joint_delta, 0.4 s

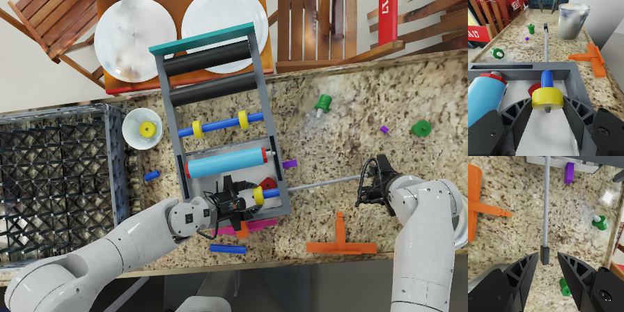R joints -119 49 77 -82 45 -31 50, 421 -460 151, 13 12 -98, 96 25 15, 34. L joints 139 94 -121 -109 -125 -16 -8, 361 -153 96, 15 -71 -68, -98 -21 0, 52. Camera 476 -204 1101, 0 12 -99, 1 -99 -12

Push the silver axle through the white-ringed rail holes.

R260587590743627501729499 L500500500500500500500460
